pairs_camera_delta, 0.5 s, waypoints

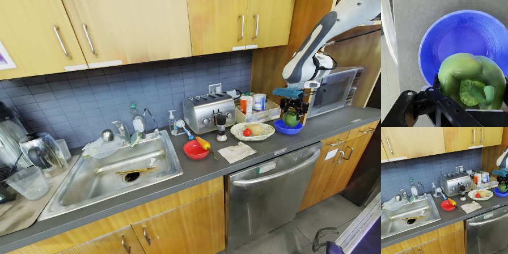R 583 -55 808, 15 89 43, -34 -36 87, 73. Camera 451, -12 -90 -43

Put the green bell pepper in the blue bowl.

position x=+3 y=+13 z=+17 rotation rx=+0.4 ry=-1.4 rz=+0.4 grip=-39
